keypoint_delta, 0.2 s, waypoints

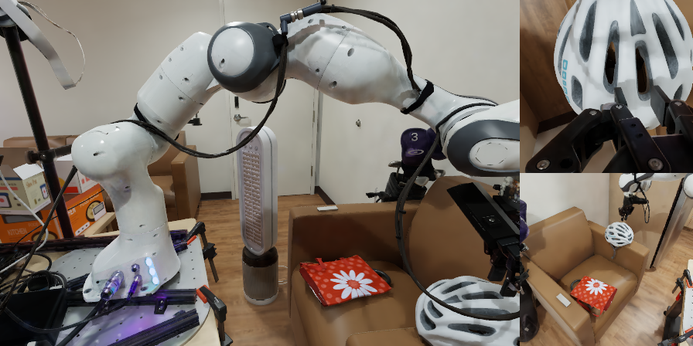R 435 346 378, 7 99 13, 16 -14 98, 29. Camera 523, -1 31 95, 100 3 0

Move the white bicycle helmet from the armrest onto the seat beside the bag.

R500525503501499503499501495
